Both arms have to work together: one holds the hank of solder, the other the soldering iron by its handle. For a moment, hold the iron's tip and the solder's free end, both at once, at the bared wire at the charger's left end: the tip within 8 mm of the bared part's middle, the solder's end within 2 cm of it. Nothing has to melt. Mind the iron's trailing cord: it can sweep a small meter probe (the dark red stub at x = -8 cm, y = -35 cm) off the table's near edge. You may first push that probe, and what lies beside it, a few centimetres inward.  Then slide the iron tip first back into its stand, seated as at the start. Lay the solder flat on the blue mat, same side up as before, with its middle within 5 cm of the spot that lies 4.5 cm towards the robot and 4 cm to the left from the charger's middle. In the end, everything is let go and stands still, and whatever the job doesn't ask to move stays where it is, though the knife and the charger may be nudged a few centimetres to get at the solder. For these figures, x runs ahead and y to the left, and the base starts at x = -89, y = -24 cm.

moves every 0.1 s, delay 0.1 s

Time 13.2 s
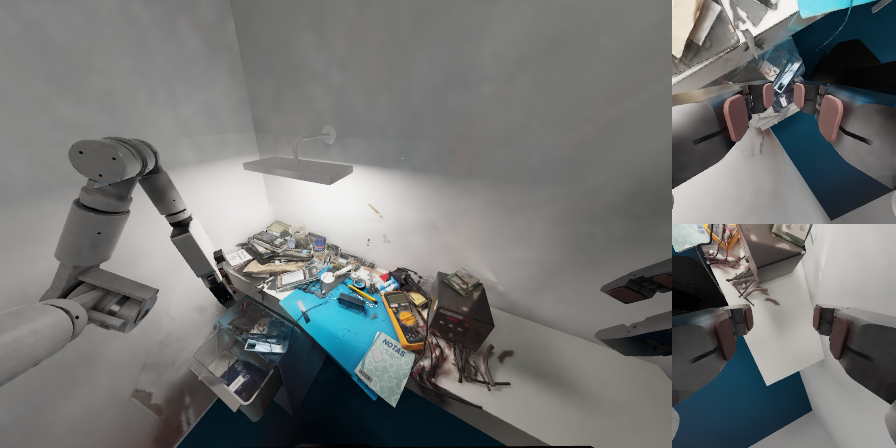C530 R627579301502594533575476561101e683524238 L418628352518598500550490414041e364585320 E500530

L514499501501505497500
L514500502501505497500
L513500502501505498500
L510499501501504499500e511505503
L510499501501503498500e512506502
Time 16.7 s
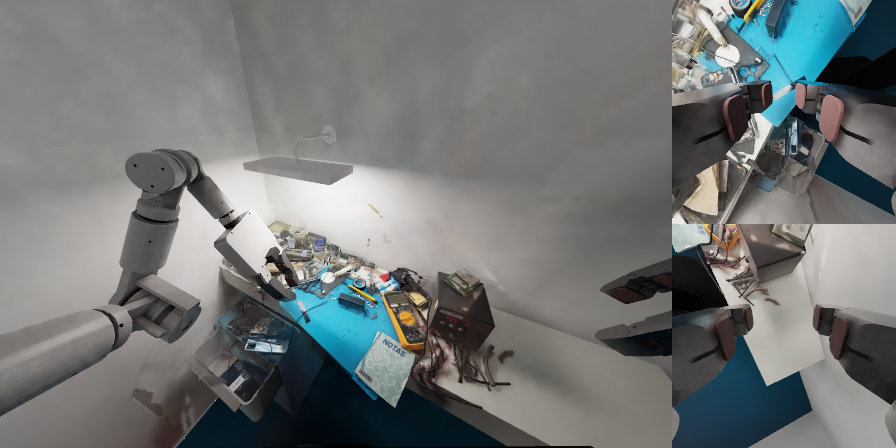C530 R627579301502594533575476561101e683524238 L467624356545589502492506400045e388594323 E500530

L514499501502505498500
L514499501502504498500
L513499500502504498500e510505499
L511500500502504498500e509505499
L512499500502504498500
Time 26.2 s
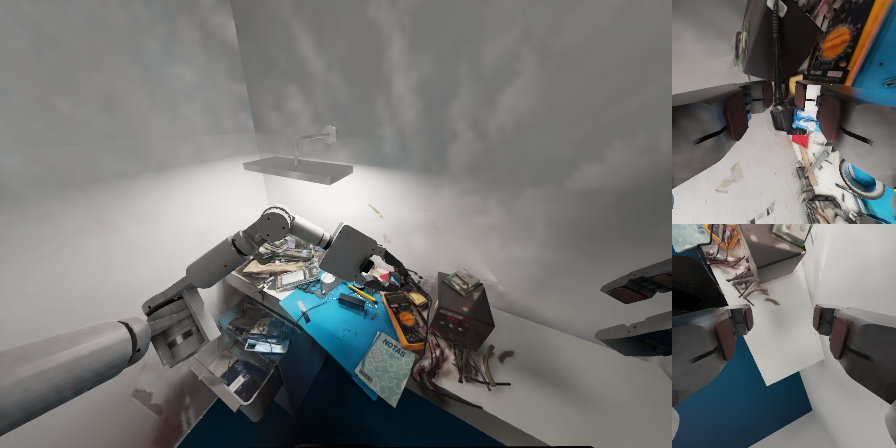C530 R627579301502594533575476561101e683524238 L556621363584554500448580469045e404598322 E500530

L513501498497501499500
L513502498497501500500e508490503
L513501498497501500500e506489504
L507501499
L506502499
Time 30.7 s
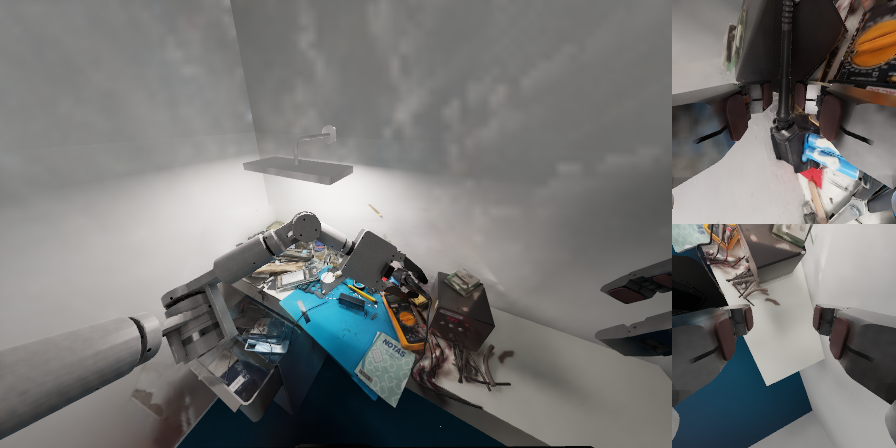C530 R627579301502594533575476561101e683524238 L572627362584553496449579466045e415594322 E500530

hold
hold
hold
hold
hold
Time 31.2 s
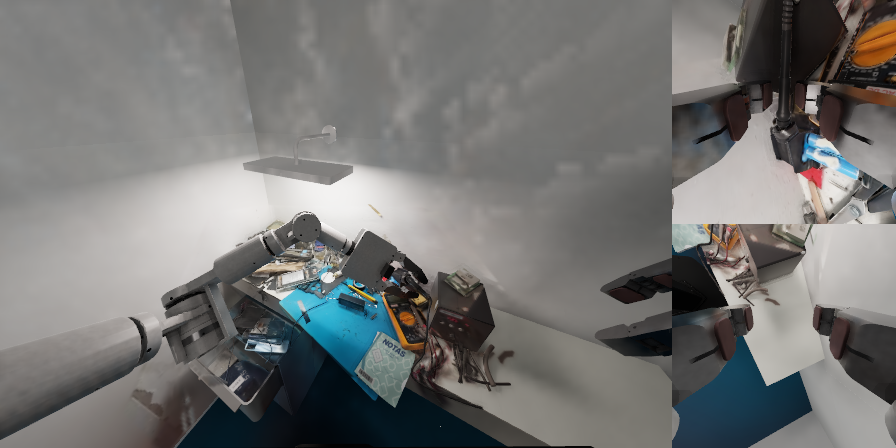C530 R627579301502594533575476561101e683524238 L572627362584553496449579466045e415594322 E500530

L501500500
L501501500
hold
L501501500
L501500500501500500482
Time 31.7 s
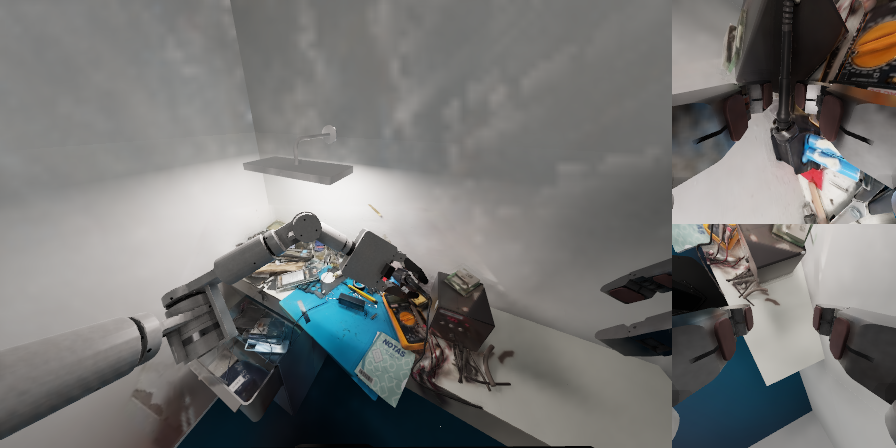C530 R627579301502594533575476561101e683524238 L572627361585553496449579466045e416594322 E500530

L500500500501500500481
hold
hold
hold
hold
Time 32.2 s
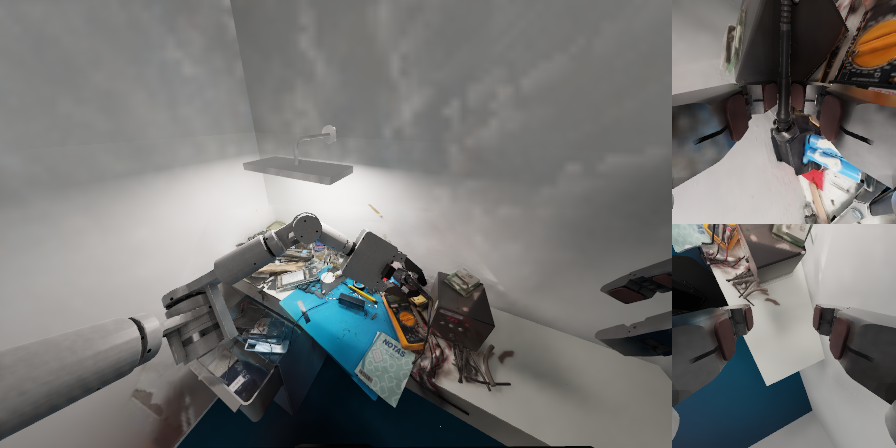C530 R627579301502594533575476561101e683524238 L572627361584553496449579467025e416594322 E500530

hold
L500499500
L500498499499500499500
L500498499497500499500
L499498499497500500500
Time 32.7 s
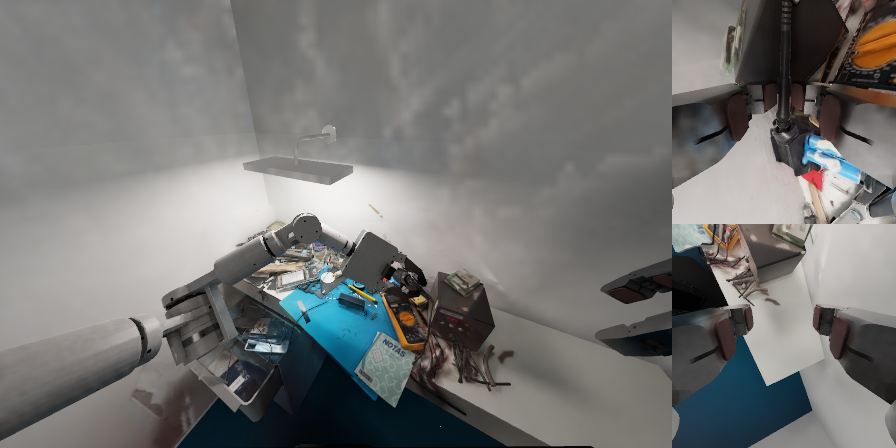C530 R627579301502594533575476561101e683524238 L572627361585553495449579465025e416594322 E500530

L499497500497501500500
L500496498
L500496497499500499500
L500498497
L500499498e498494503
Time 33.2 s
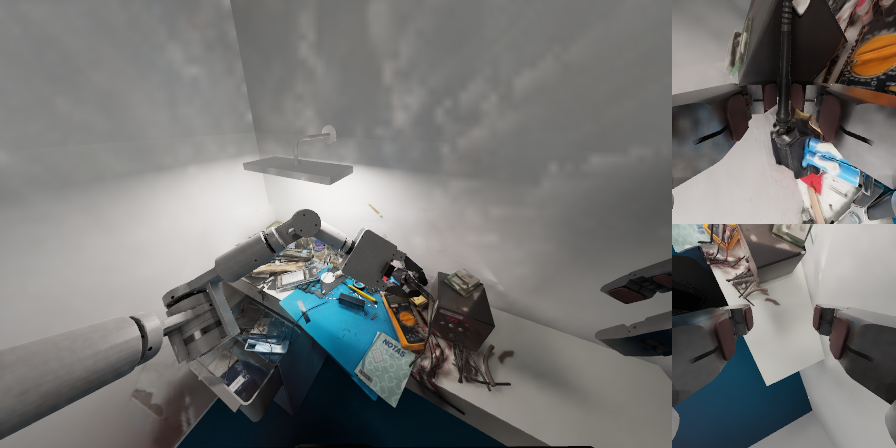C530 R627579301502594533575476561101e683524238 L572626360585552492449578463025e416593322 E500530

L500499498499501500500e498493503
L499499498
hold
L500499498
L500499498
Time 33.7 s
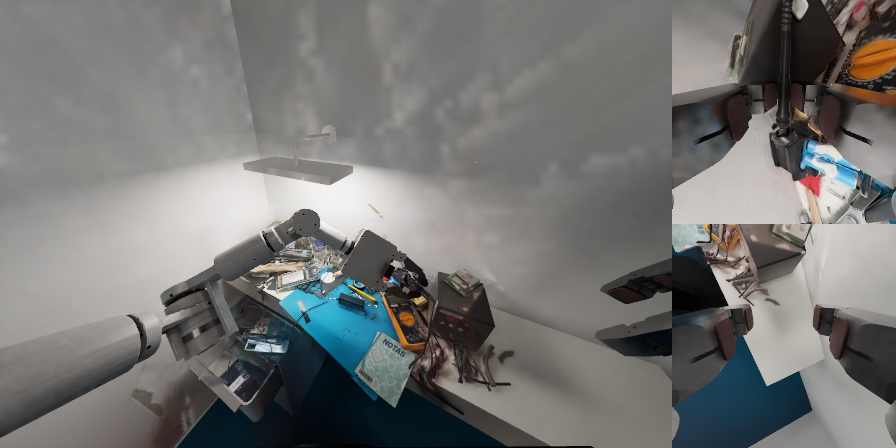C530 R627579301502594533575476561101e683524238 L572625359585552491449578463025e415592323 E500530

L500498498
L500499498
hold
hold
hold
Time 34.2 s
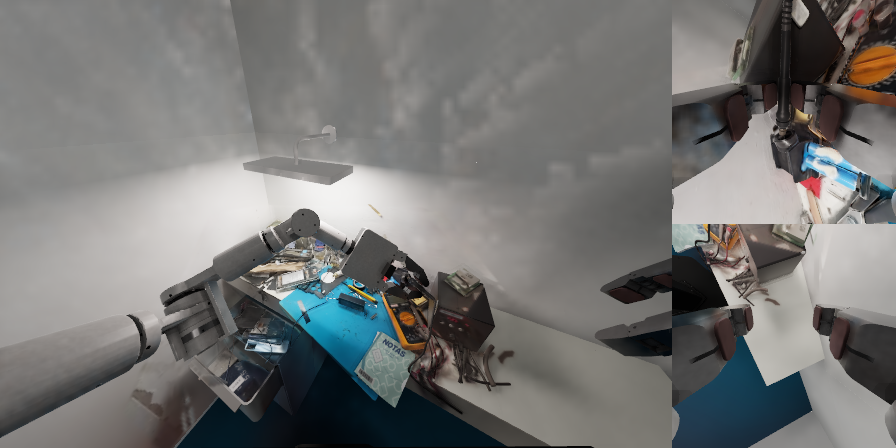C530 R627579301502594533575476561101e683524238 L572624358585552491449578463025e415592323 E500530

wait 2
L500499498499501500500
L499498496
L499497494499502500500
L499496492
L498495491498502500500
L499494488
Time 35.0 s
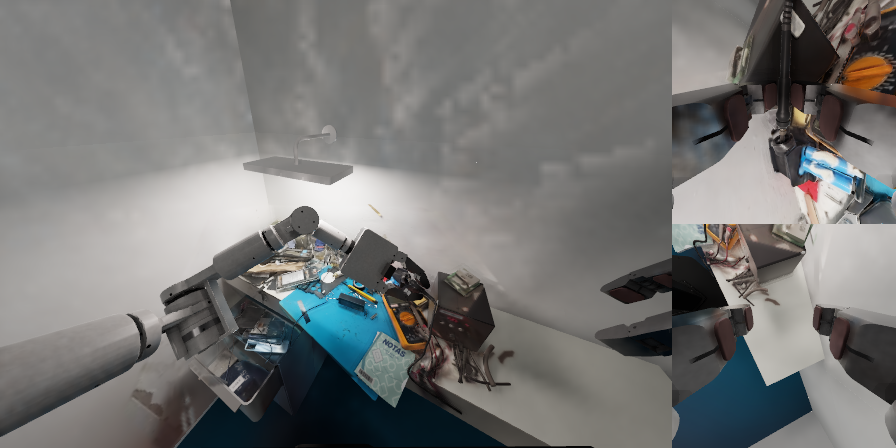C530 R627579301502594533575476561101e683524238 L572624354585552488448577462025e415592323 E500530

L500495492
L500496493499501500500
L500496492
L499496492500501500500
L500496492
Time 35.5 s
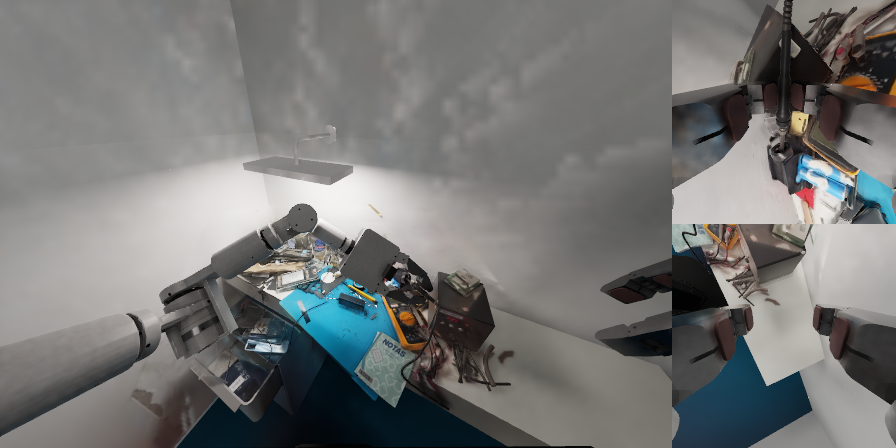C530 R627579301502594533575476561101e683524238 L572621349585551485447576462025e415591323 E500530

L500497494500501500500
L500498495
L500497495499501500500
L500497494
L500498496
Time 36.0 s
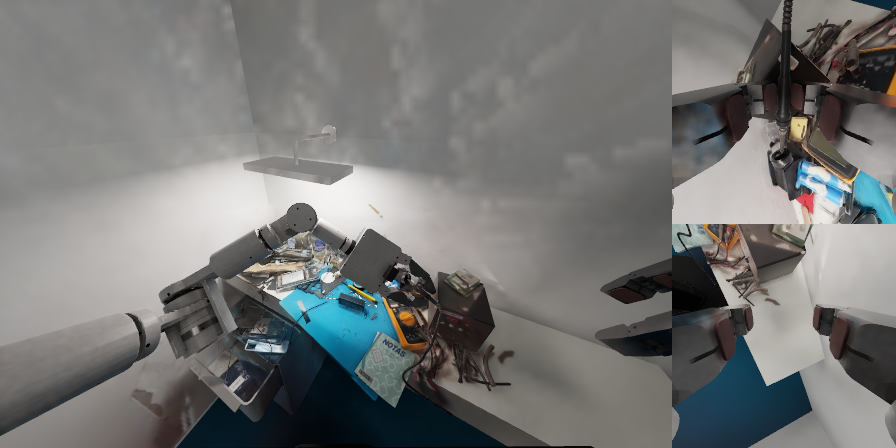C530 R627579301502594533575476561101e683524238 L571620347584551483447576462025e415591323 E500530

L500498496
L500498496
L500498497
L500499498500501500500
L500499498
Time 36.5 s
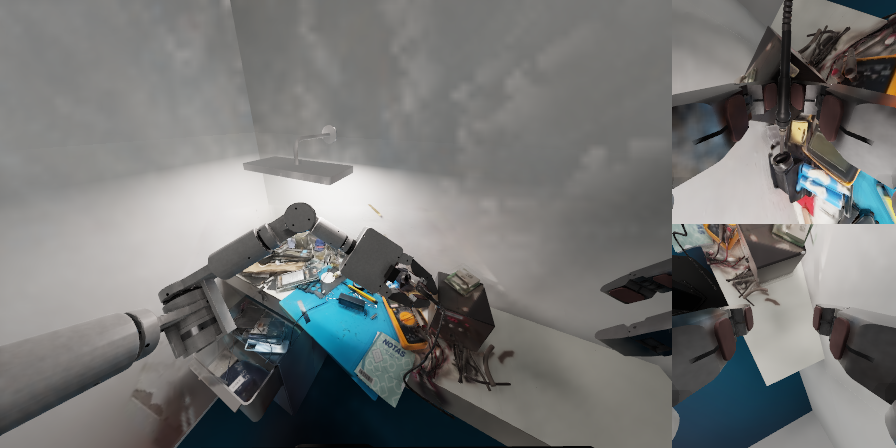C530 R627579301502594533575476561101e683524238 L572618345584551483446576462025e414591323 E500530

L500499498
L500498498
L500499498
L500499497
L500499497
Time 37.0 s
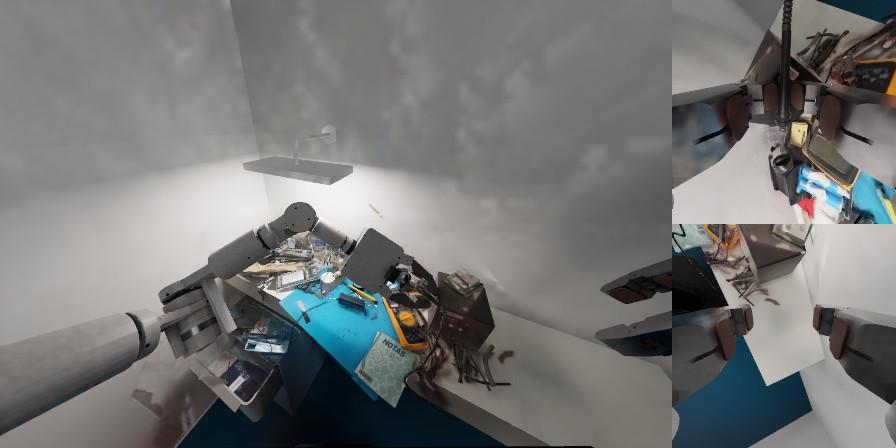C530 R627579301502594533575476561101e683524238 L572618343584551482446576463025e415591323 E500530

L500499498
L500499498500501500500
L500499498
L499499499
L500498498
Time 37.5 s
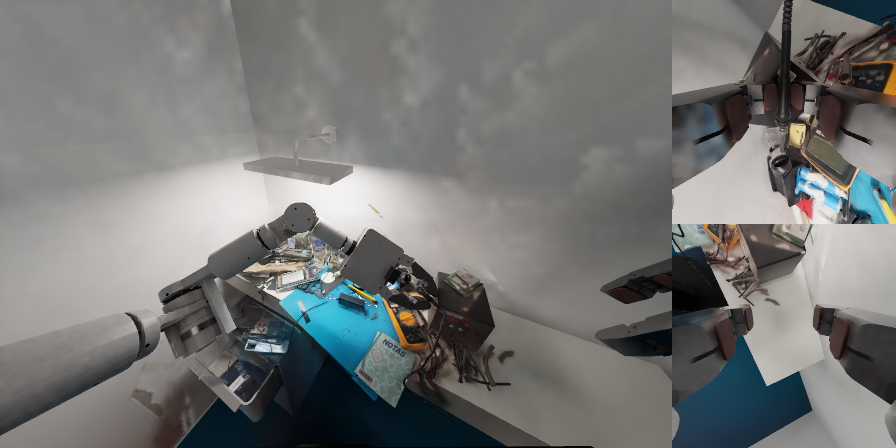C530 R627579301502594533575476561101e683524238 L571618342584551482446576463025e414591323 E500530

L500498498
L500499498
hold
hold
hold
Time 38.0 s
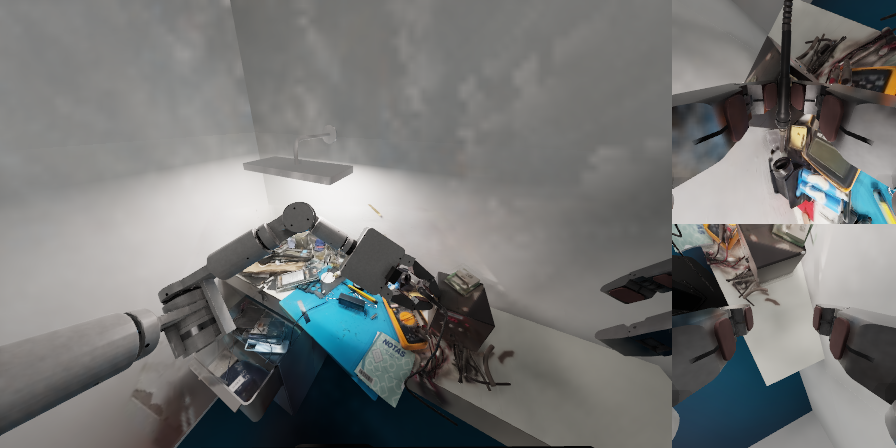C530 R627579301502594533575476561101e683524238 L572617341584551481446576463025e414591323 E500530

hold
R495501503499499501500 L498499500499501500500
R490501506 L497498499
R491501506499499501500 L498498499
R491502506499499501487 L498498499
R490502506499498501487 L497498499
R489502507498498501500 L496498498
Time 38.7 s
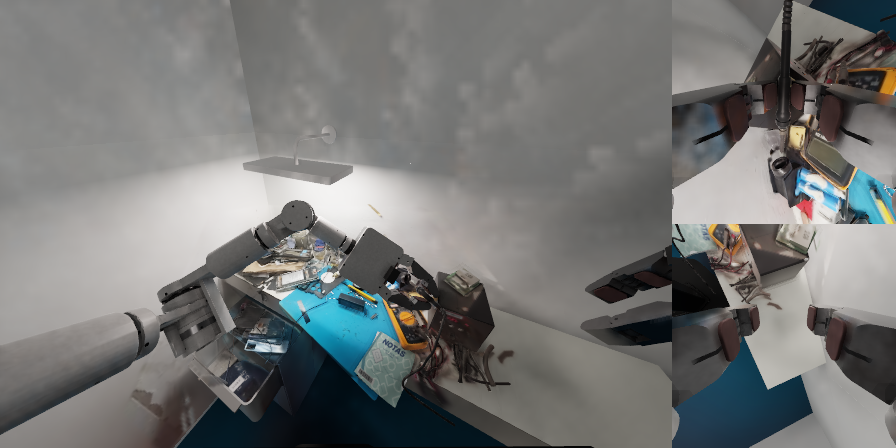C530 R623580304500595532574478564088e682522241 L570617341584551480446575463025e414591323 E500530

R489502507498499502500 L496498498500501500500
R489503507499499502500 L496498499
R492502505 L498498500
R493501504499499500492e496493500 L497498499
R490502506498498501493e495492501 L495497498499501499500
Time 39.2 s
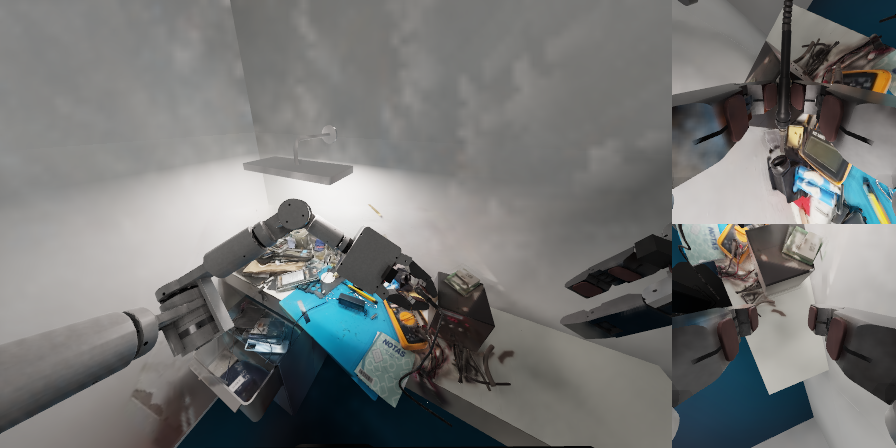C530 R617581308497596529573482566080e680520244 L568616340584551480445575464025e412591324 E500530

R489503507 L494497498
R489503507498499501500 L494497498500501500500
R489502507498498502500 L494497498
R491502506 L496497498
R491502506499499501491 L494497498500501500500
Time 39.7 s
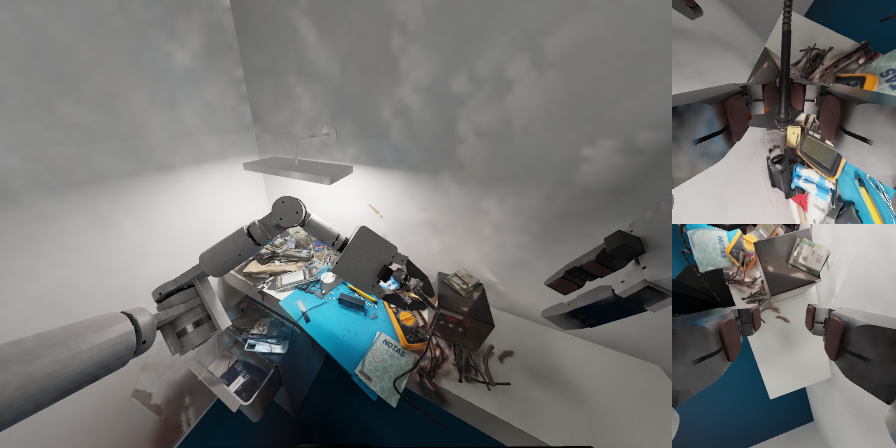C530 R611582312494596527572485568080e678517246 L565614339584550478445575464025e410591324 E500530

R490502506499498501491 L492497498
R489503507499498501500 L492497499499502500500
R489503507498499501500 L492497498
R489503507498499501500 L493496497
R491502506 L493497498
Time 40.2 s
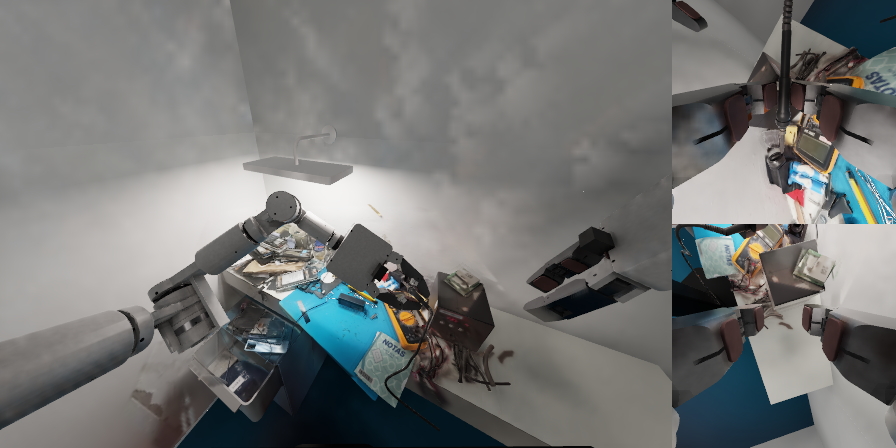C530 R606583316491597525570489570070e676515250 L561613338583550476444575464025e408591324 E500530

R491502505499498501491 L492498499500501500500
R489503506499498501491 L490498498500502500500
R488503507499499501500 L489498498
R489503507498498501500 L489497498499502500500
R489504507 L489497498
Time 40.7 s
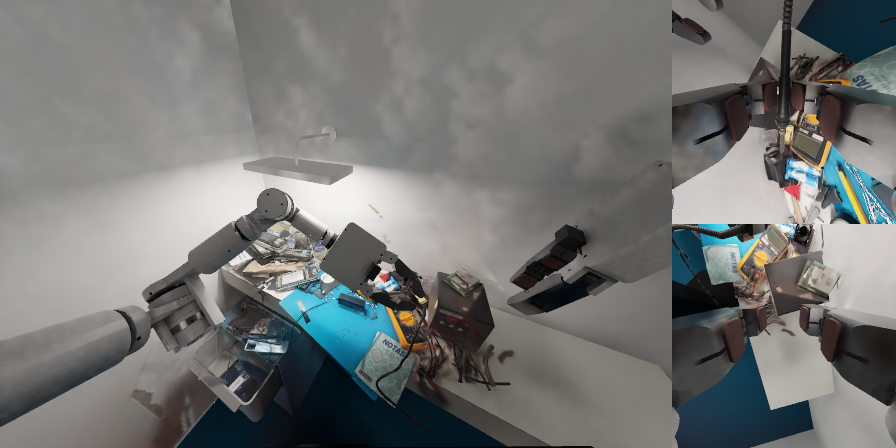C530 R600585319488597522568492573061e674513255 L556612336582550472443574465025e405591325 E500530

R491503505 L491498499
R491503505499499500493 L490499498500501500500
R489503507499498501492 L488499498500502500500
R489503507 L487499499
R489504506499499500500 L486500499499501499500
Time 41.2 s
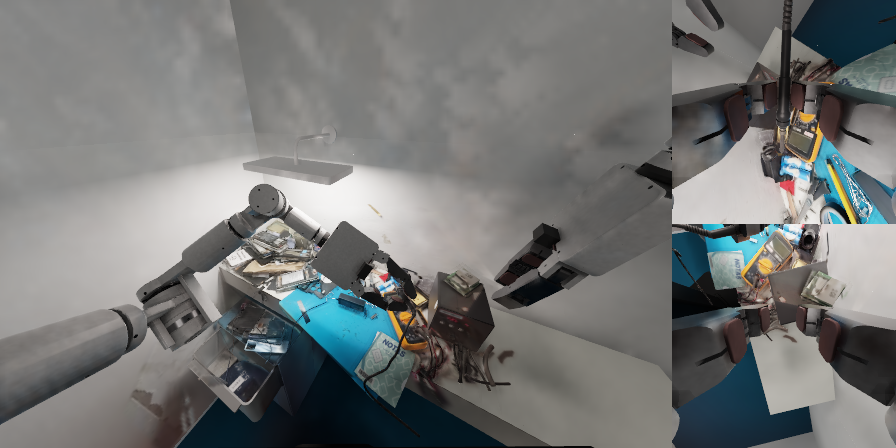C530 R595587323487597520567493574053e671511260 L550611336581550471442574466025e401591325 E500530

R489504506498498500500 L486500498499502500500
R491503506 L488500499
R491503506 L488500499
R490504505499499501500 L487500499500502499500
R490504505 L486500499
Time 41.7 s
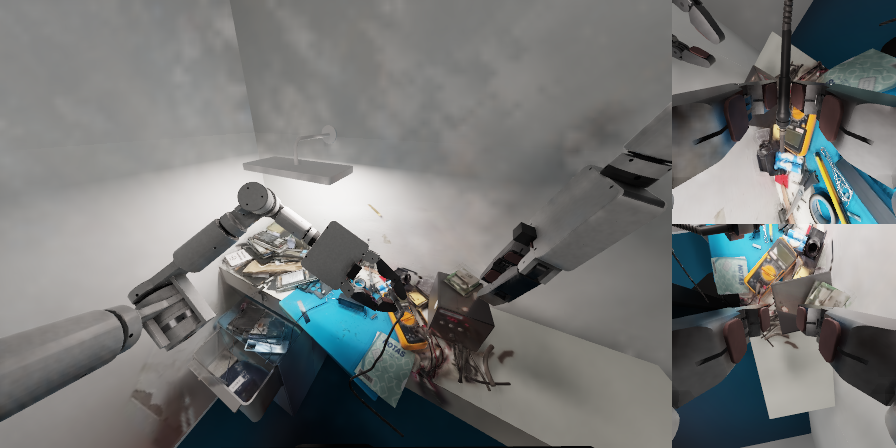C530 R589588326486597518565495576052e668509264 L543611334581550468441574468025e397592324 E500530

R491504506499499500500 L487500499499501500500
R491503506 L487500498e499506498
R490503505499498500500 L486500499500501500500e499507497
R492503504 L490500499
R493504505499499500494 L490500499500502500500
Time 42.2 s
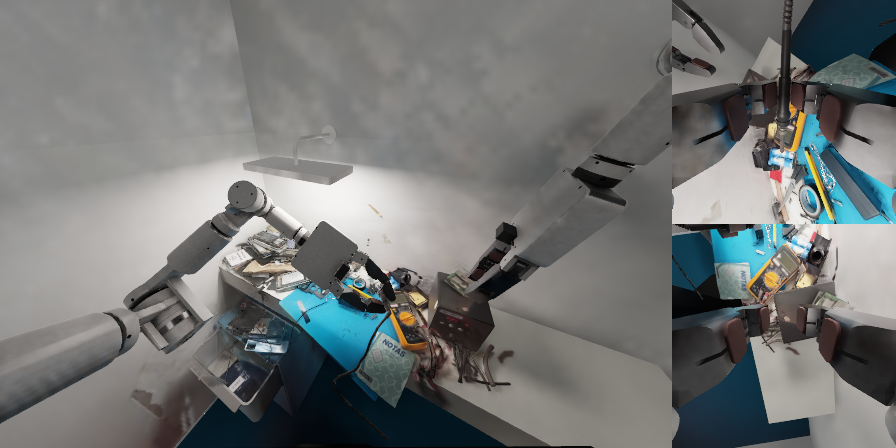C530 R584590329485598516563497577052e664508269 L536612334580549466441574468025e394594324 E500530

R491504505499499500494 L487500498
R490504505 L486500499499501500500
R490504506 L487500498
R491504506499499500500 L487500499500502500500e499504498
R491504505 L486500499e500504498
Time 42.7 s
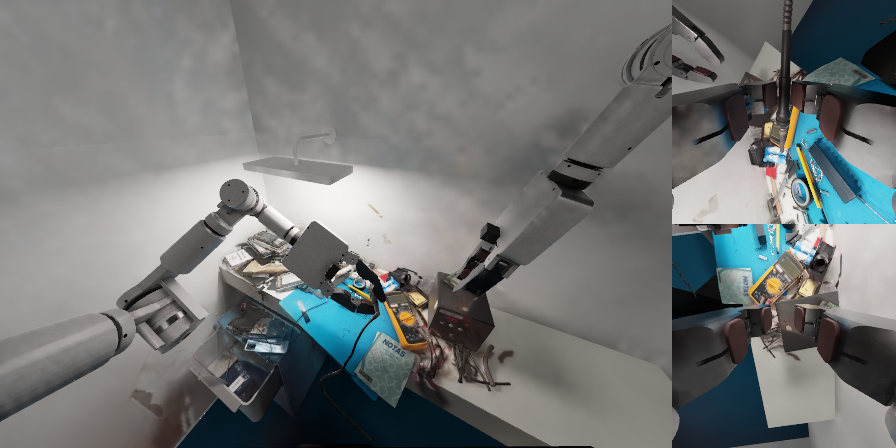C530 R579592332485598515562498578046e661507273 L528612333579550463439573470025e391595323 E500530

R492503504 L490499499
R492503504499499499500 L489500499499501500500
R491504505 L487500498
R490505505499498500500 L487500499500502500500
R491505506 L486500499
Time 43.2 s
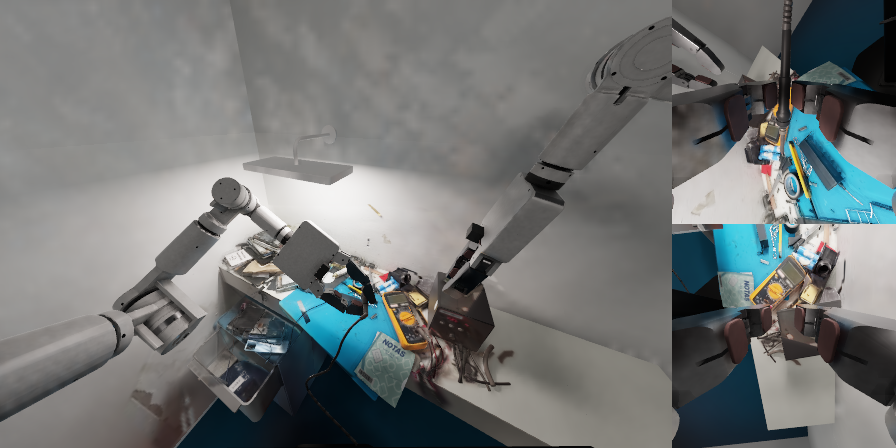C530 R574594334485598513560499580046e657506278 L522612332578549460439573471025e389596322 E500530

R490505506 L486500499499501500500
R490504505500499499500 L486500499
R493503504 L490500499500501500500e500504498
R492504505499499500495 L490501499e501504498
R490505506499499500495 L488500498500502499500
